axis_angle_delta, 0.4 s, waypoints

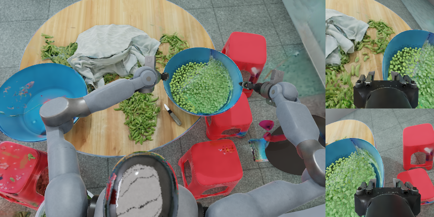R 671 -431 127, 60 26 -76, 4 -95 -30, 45. L 683 -12 141, 58 -22 -79, -9 -97 21, 46. Camera -28 -30 1206, 44 1 -90, 6 -100 2

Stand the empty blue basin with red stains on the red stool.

right position: -0.7 -0.1 1.7; rotation: 0.28 -0.64 0.71 0.7; gripper: 4.6
left position: -3.5 3.8 3.2; rotation: -0.66 0.57 0.49 9.2; gripper: 5.7
